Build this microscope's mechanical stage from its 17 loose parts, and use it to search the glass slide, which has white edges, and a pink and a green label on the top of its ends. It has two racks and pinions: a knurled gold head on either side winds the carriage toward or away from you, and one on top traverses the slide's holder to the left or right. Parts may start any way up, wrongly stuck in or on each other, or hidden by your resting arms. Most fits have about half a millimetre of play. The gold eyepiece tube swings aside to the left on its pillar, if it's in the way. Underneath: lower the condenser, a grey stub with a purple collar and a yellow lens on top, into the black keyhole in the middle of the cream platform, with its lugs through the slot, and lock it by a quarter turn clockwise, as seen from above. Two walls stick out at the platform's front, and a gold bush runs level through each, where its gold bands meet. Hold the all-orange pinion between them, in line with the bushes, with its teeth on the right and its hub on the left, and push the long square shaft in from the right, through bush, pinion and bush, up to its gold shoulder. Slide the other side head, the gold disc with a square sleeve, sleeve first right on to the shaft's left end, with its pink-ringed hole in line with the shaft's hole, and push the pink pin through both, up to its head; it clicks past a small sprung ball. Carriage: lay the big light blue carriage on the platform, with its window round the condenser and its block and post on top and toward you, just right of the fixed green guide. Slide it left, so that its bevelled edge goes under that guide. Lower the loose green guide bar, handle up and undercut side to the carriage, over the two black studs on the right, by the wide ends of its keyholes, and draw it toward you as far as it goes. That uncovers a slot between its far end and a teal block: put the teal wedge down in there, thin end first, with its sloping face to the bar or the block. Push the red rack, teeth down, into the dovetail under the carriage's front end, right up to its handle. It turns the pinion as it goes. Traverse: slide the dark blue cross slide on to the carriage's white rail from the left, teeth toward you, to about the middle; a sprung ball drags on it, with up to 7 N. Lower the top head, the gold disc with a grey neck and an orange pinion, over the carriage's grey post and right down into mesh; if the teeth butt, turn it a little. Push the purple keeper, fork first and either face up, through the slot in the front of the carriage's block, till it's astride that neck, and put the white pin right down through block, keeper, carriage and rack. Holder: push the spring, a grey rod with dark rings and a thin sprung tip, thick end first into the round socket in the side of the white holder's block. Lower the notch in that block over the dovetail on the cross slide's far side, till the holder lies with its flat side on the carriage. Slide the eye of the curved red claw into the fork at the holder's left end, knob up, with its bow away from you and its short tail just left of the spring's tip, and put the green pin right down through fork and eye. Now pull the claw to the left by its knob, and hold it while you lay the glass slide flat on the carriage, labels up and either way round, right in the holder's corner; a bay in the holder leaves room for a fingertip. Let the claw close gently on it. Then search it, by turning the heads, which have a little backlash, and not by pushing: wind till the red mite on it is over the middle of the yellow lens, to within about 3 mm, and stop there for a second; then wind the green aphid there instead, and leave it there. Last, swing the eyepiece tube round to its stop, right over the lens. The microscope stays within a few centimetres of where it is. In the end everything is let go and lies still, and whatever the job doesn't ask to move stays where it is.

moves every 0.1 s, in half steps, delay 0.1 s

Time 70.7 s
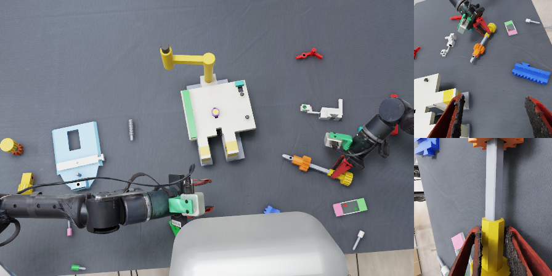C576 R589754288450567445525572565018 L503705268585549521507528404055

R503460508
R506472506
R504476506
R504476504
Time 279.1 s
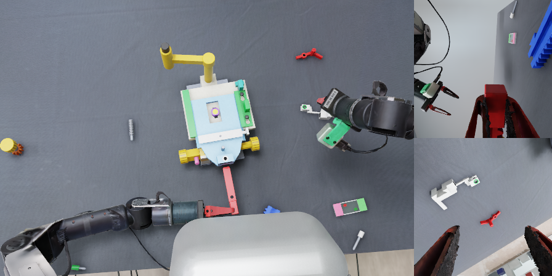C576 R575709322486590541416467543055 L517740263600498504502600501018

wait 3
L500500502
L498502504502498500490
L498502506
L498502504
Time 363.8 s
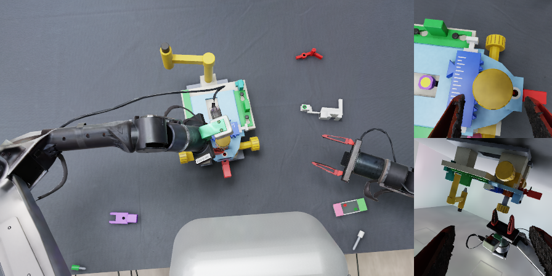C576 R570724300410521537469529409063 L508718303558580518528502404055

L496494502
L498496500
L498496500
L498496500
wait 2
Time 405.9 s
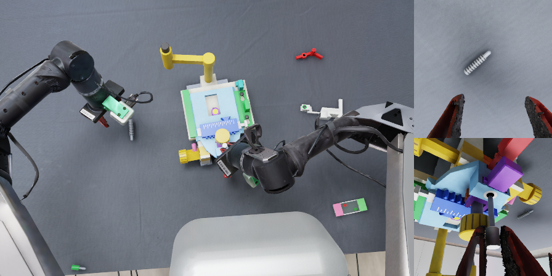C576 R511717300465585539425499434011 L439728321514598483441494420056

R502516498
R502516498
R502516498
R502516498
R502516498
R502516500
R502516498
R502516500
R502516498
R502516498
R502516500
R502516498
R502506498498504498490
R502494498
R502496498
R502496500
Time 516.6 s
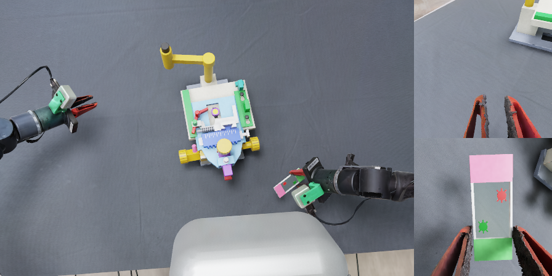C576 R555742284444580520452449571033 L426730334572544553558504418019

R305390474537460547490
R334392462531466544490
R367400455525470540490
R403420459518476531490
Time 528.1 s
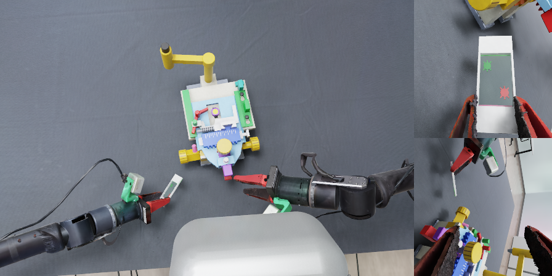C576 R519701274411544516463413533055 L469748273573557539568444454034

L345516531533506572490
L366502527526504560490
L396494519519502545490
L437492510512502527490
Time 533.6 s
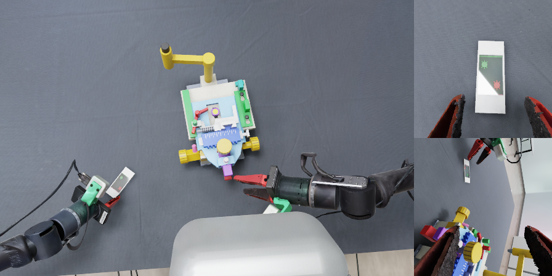C576 R519701274411544516463413533055 L435751276537576553581500442055

L486466493
L486464493
L490474495
L494486500
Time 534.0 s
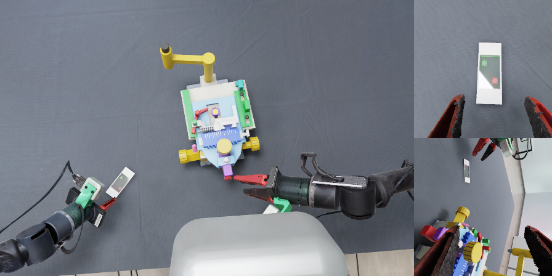C576 R519701274411544516463413533055 L434746275537576553582500442055

L500494500
L502494500
L502494500
L500496502
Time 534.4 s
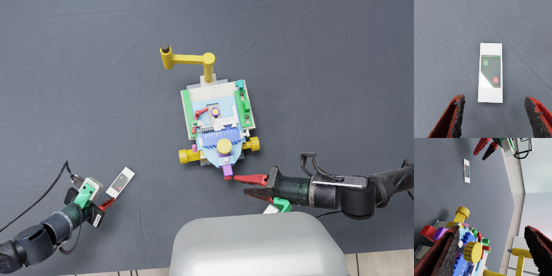C576 R519701274411544516463413533055 L433745275537576553582501442055

hold
hold
hold
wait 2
L506508506502500500490
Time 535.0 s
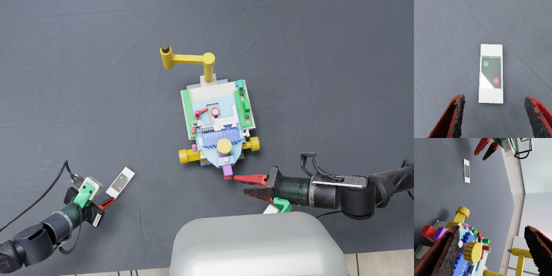C576 R519701274411544516463413533055 L433745275537576553582501442055

L511516513502500498490
L517522517502500496494
L519526517
L521526515502502496500
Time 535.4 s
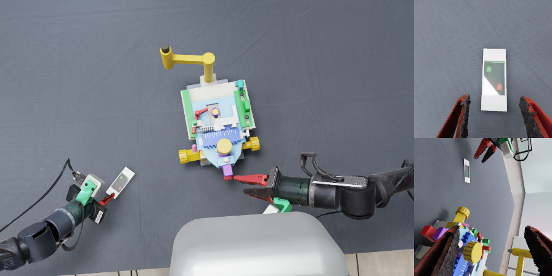C576 R519701274411544516463413533055 L434746278537575555582502443046

L521526517
L515520509
L515518511502500496500
L513520513
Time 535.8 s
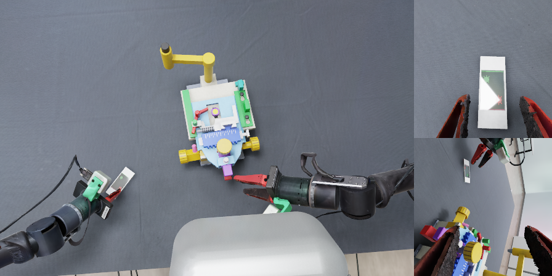C576 R519701274411544516463413533055 L437750281538573557582502442046

L517524513502500496500
L519522513
L517520509
L515518509500502496500
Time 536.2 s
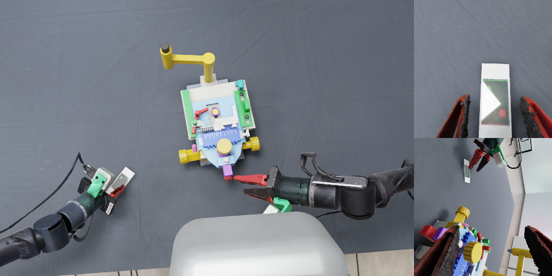C576 R519701274411544516463413533055 L439753284539572558582502443046

L513516509
L509516509502500498500
L512514507
L508512501
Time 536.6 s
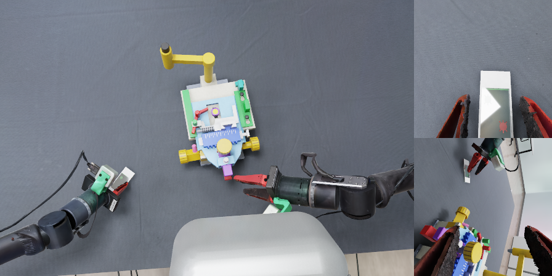C576 R519701274411544516463413533055 L441755286540571559582502442046

L508512501
L504514502
L506516502
L506514502
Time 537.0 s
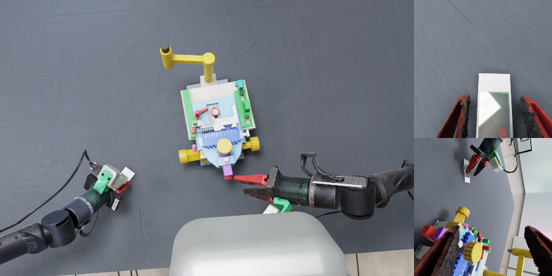C576 R519701274411544516463413533055 L441756286540571559582502442046

L506512502
L506512502
L504512500
L504510500
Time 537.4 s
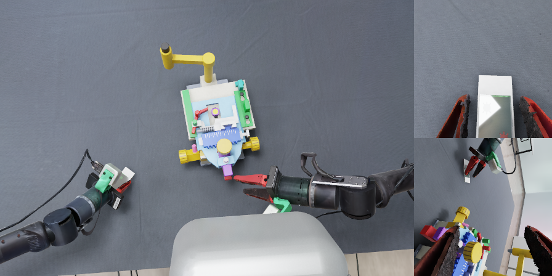C576 R519701274411544516463413533055 L442757287540571559581502442046

L504510500
L504510500
L504512500
L504512500
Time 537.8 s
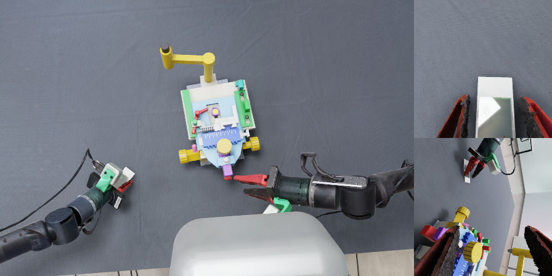C576 R519701274411544516463413533055 L442758288540571559582502442046

L504510500
L504510500
L504510500
L504510500
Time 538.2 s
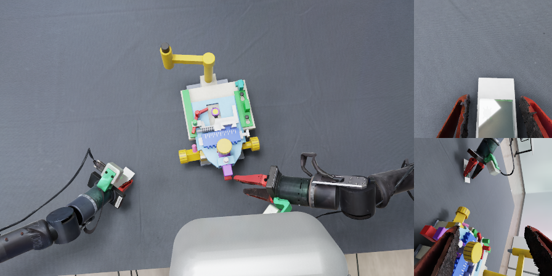C576 R519701274411544516463413533055 L443759288540571559582502442046

L504510500
L504510500
L504508498
L504506498
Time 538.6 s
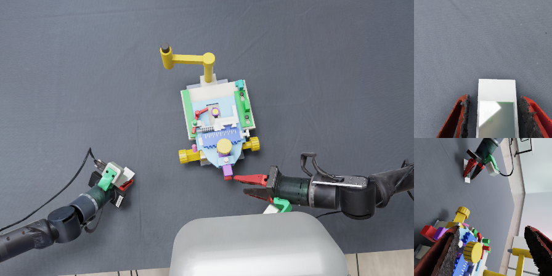C576 R519701274411544516463413533055 L443760289540571559582502442046

L502506498
L502506498
L502506496
L500506496
L500506496
L500506496
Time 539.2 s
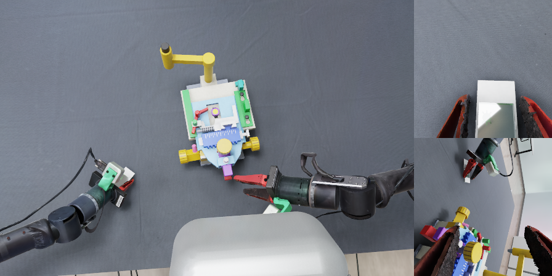C576 R519701274411544516463413533055 L443760289540570559581502442046

L500504498
L500504498
L500504498
L500504498
L500504498
L500504498
L500504498
L500504498
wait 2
L500504498498500500460
L500504498498500500460
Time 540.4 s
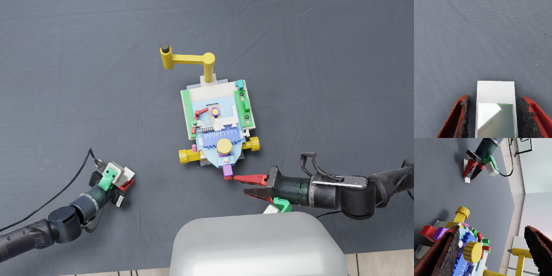C576 R519701274411544516463413533055 L444760289541570559581502442040

L494504500500498500467
L494504500500498500467
L494504500500498502467
L494492500
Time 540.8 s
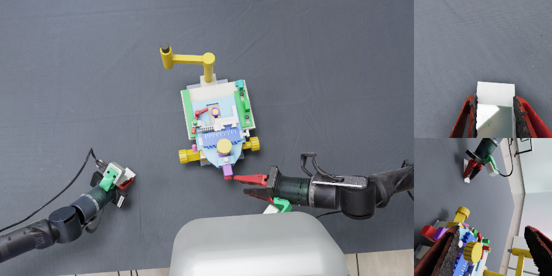C576 R519701274411544516463413533055 L444760289542569559581501441034

L494480500
L494468500
L496458504
L497450512506502500490
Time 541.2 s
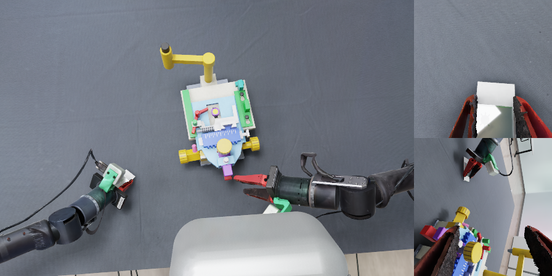C576 R519701274411544516463413533055 L444759287540572557582500443034

L497454514506502500490
L497468512506502500490
L497476512506502500490
L499480510506502500490
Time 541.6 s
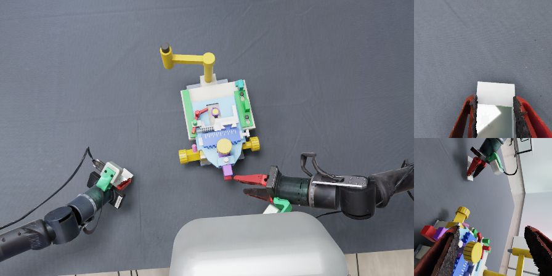C576 R519701274411544516463413533055 L443755288540572557582500443034

L501480510506502500490
L501480510
L501480508
L499486508
L500492504
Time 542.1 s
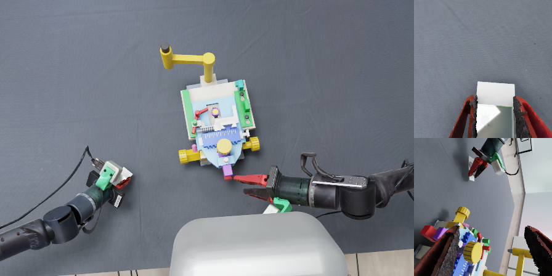C576 R519701274411544516463413533055 L443754288540571558582501443034

L502494502
L502496502
hold
hold
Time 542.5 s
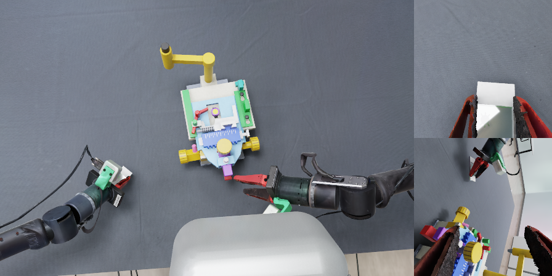C576 R519701274411544516463413533055 L443753289540571559582501443034

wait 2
R502504494500498500500
R511510483504490500500
R522518467508484503500
R531522462508482507500
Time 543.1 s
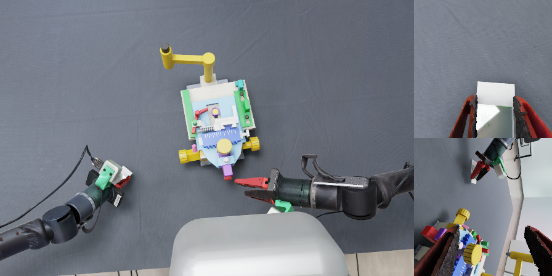C576 R520702271410542512462411526055 L443753289540570559582501443034

R535522462507484509500
R532518472507488509500
R525514488504494504500
R514510499
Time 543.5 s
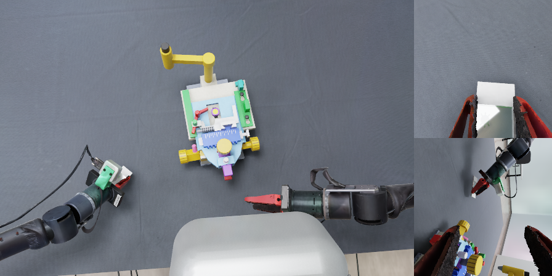C576 R525705264407536504465408517055 L443753289540570559582501443034

R506504502
R502504504
hold
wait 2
L512500497496500494490
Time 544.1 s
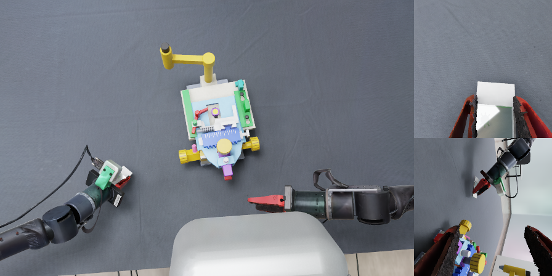C576 R526705264407536504465408517055 L443753289540570559582501443034

L549496493492500477490
L593490488481498455490
L637480483469498434490
L662462477460498419490
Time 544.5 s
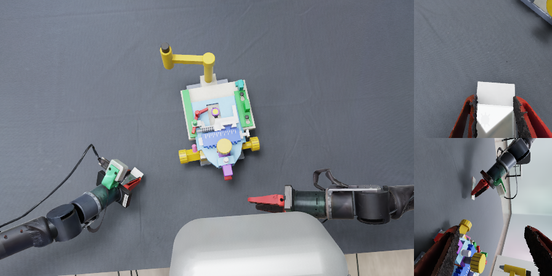C576 R526705265407536504465408517055 L455750287555565553580478444034

L674438476454500411490
L672418472448504408490
L658402471442506408490
L636392475442508412490
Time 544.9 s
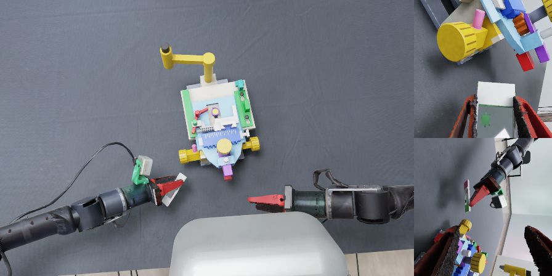C576 R526705265407536504465408517055 L486736282587534536547420463034

L610396482445510420490
L581408486452512435490
L557428490463512451490
L534458494476508470490
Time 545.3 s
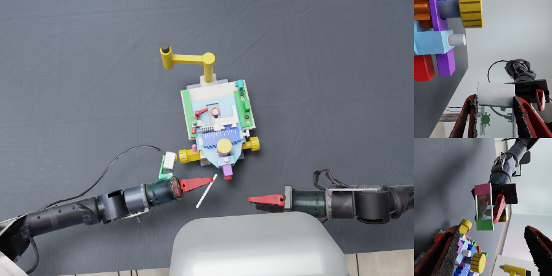C576 R526705265407536504465408517055 L504716280597496524497400495034

L516486499489502487490
L506500500494500496490
hold
hold
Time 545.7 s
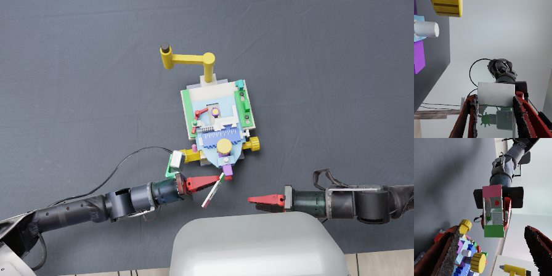C576 R526705265407536504465408517055 L507712280597488522487401502034

hold
hold
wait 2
L506500500493502491490
L520500497480508473490
